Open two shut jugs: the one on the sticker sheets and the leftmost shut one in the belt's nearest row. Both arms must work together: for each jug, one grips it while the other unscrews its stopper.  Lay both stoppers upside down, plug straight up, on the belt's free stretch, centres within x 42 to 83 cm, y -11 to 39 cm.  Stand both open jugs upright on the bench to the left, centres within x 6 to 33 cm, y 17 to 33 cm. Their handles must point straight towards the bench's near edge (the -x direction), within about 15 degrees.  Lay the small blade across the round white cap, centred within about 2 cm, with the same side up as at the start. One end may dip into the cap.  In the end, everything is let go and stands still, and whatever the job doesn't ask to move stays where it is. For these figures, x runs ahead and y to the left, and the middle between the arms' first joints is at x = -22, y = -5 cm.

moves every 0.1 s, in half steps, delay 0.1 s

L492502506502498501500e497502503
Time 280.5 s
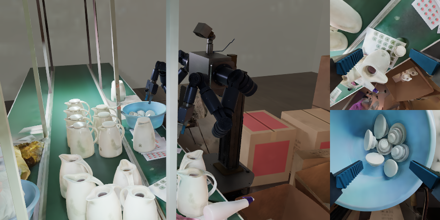C520 R469689811472596490466500594091e508669857 L523667601477597490534518592092e576643580

R497496497 L467506520507496505500e490508511
R497496497 L436512537513494511500e479514522
L405514551520490516500e469520534
L382516564523486519500e458522547
R497498497 L363518574522486521500e452524557
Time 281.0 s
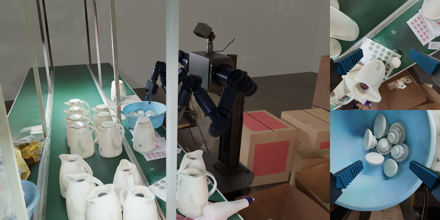C520 R469689811472596491466499594091e508669857 L506670610469595500526509596092e571646587

L348518580522484523500e446522568
L340516585521484524500e445520578
L341512590517488525500e444516584
L345508595512490526500e447510589
L354504601510492527500e453504591
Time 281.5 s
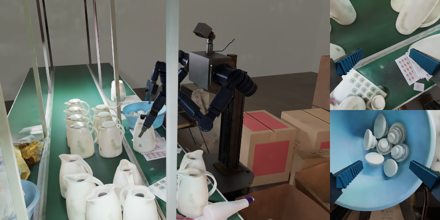C520 R469689811472596491466499594091e508669857 L465675631449586510512495599092e557651606

L366500607505496527500e458500593
L382492611501502526500e463494591
L398486612499504525500e469488587
L416480610498506525500e474486578
L436476602496510522500e480486567
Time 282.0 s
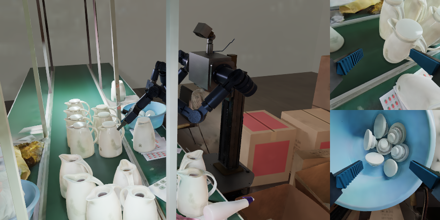C520 R469689811472596491466499594091e508669857 L432675659431571511511495599092e546650630

L452478587496510518500e486486557
L468482567497506514500e490488541
L483486541499504508500e494494521
L495492515e497496508
L499494504
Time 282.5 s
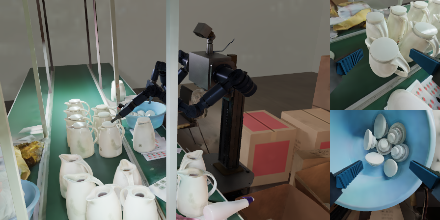C520 R469689811472596491466499594091e508669857 L423672676424563514517499598092e543647641

L499496504
L499496502
hold
hold
hold
hold
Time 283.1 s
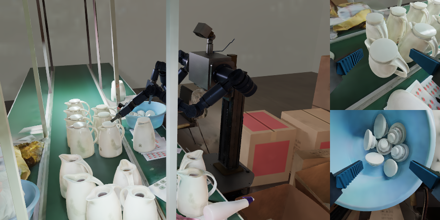C520 R469689811472596491466499594091e508669857 L422671677423563514518499598092e543647642

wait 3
L489506500
L481514500
L484514498
L485510499
L485510499e490482486
L485510499e489482483
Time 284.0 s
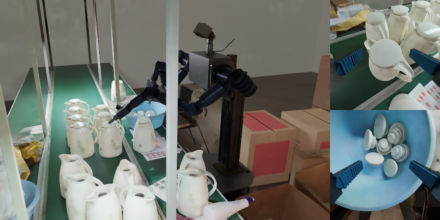C520 R469689811472596491466499594091e508669857 L418674677423562514518500598092e541645642

L490506499
L492506499
L491508501
L493508502
L493506502
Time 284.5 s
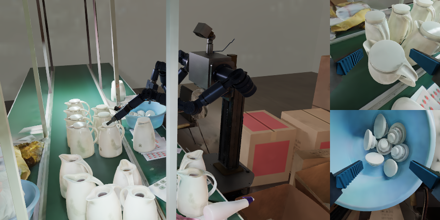C520 R469689811472596491466499594091e508669857 L416676676423562514518500598092e540641641

L493506502e493486489
L493504502e494486487
L494504498
L496504501
L496504501
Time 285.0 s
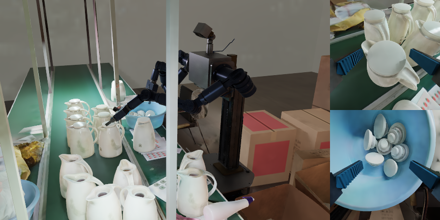C520 R469689811472596491466499594091e508669857 L414678676423562514518500598092e538639640

L496502501
L497502501
L497502501
L496504501e494488492
L496504501e494488492
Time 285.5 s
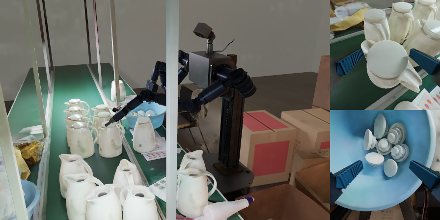C520 R469689811472596491466499594091e508669857 L413678677423562514518500598092e538638641

L496502501
L497502501
L497502501
L496502501
L496502501
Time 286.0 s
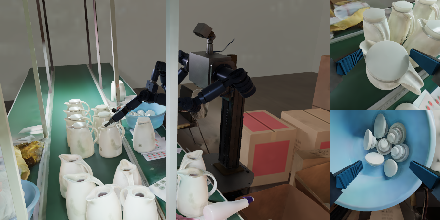C520 R469689811472596491466499594091e508669857 L412679676423562514518500598092e537636641

L497504501
hold
hold
hold
hold
L500500500499500502460
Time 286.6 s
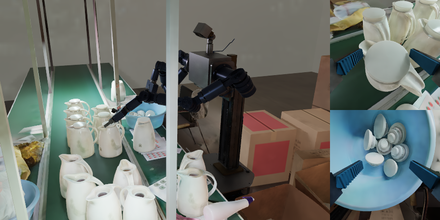C520 R469689811472596491466499594091e508669857 L411680677423562514518500598092e537635641

L500500500499500502460
L501502498500500500460
L500498500500500500460
L500498500500500500460
L500488500
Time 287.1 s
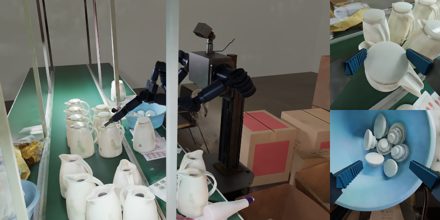C520 R469689811472596491466499594091e508669857 L411679677423562514518500598076e537635641

L500476500
L500484500
L498482499
L500474500
L499470502
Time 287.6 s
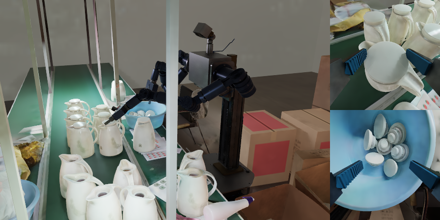C520 R469689811472596491466499594091e508669857 L412676677423563514517499598076e536634641

L500472500
L500470500
L500470500
L499470502
L499470502
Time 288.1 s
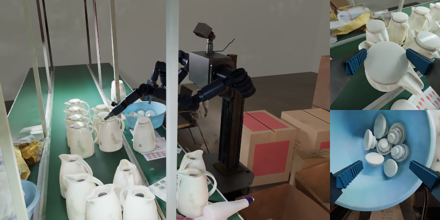C520 R469689811472596491466499594091e508669857 L412668677423563514517499598076e535631640

L500482500
L500494500
hold
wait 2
L498500495e499500496
L499500480499500502490e502504484
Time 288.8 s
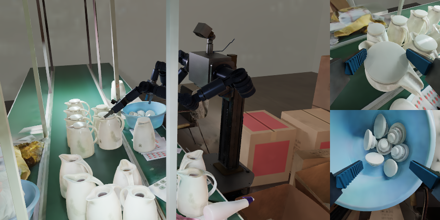C520 R469689811472596491466499594091e508669857 L412665677423562514518499598076e535630638

L497498461499502504490e506512464
L498498440500502506490e511516446
L503498425499502508490e517520429
L511500417499504508490e523518417
L518502409499504508490e531518407
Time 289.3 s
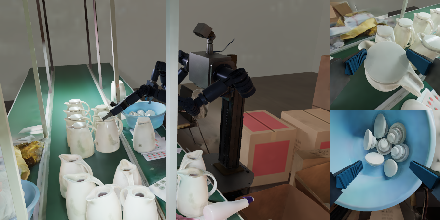C520 R469689811472596491466499594091e508669857 L412664663420558516520501598076e538633626

L530502404497506508490e540514400
L544502405495510507490e551510393
L558506410496510505490e562504392
L570508417496510505490e571498391
L583512423495512502490e580488395
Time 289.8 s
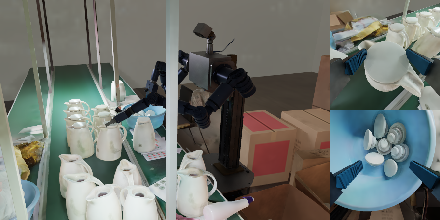C520 R469689811472596491466499594091e508669857 L423664639418553521528505596076e552636598

L595514436496514499490e586480401
L606516447497516497490e592472410
L614518456498514495490e595462419
L617514470498514493490e593456429
L616514478499514491490e588452442
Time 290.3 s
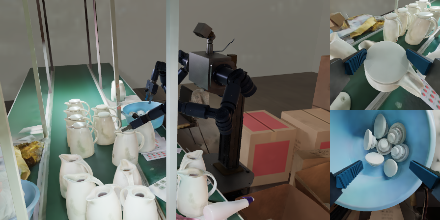C520 R469689811472596491466499594091e508669857 L451667626422555531542508590076e575629574

L615512486501510490490e585448452
L606510493501508490490e577448464
L596506498501508490490e567452473
L583504500503506492490e558456480
L567502503503504492490e547462487
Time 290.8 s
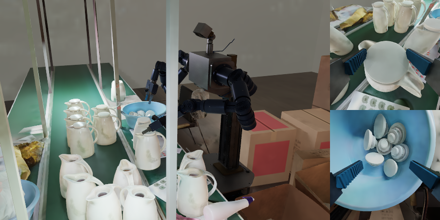C520 R469689811472596491466499594091e508669857 L480670624431561539551503586076e595616563

L548500502502504494490e532474492
L528500499e518484496
L509500499e507494498
hold
hold
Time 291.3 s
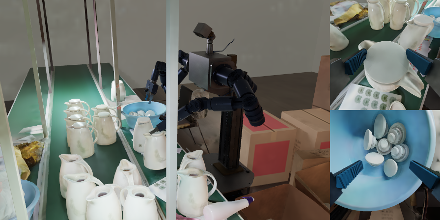C520 R469689811472596491466499594091e508669857 L489670625434562542553500585076e602611561

hold
hold
R500500500500500500460 L500508500
R500500500500500500460 L500516500
R500500500500500500469e493480531 L502518501
R500500500500500500485e490474539 L501516503e505536504
